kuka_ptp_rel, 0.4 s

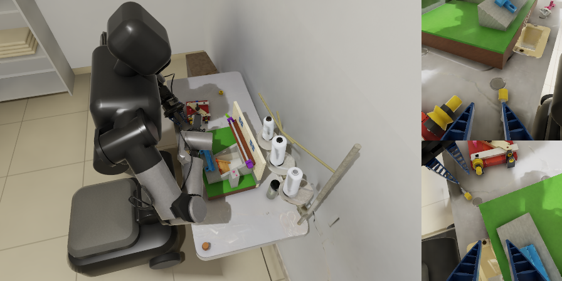R joints -26 -45 55 -132 138 -62 92, 206 34 127, 8 62 -78, 96 -26 -11, 28. L joints 16 62 -39 -85 -15 -47 59, 171 225 37, 42 -81 -42, -89 -46 0, 31. Camera 115 -677 1085, 14 58 -80, 97 -23 0

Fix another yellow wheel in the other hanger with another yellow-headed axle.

R: PTP_REL {A1 -11.30, A2 14.04, A3 6.35, A4 19.10, A5 -11.40, A6 0.62, A7 -22.79}
R: GRIP(29.4)
L: PTP_REL {A1 2.92, A2 2.74, A3 7.55, A4 -16.76, A5 2.16, A6 26.14, A7 -11.06}
L: GRIP(43.0)
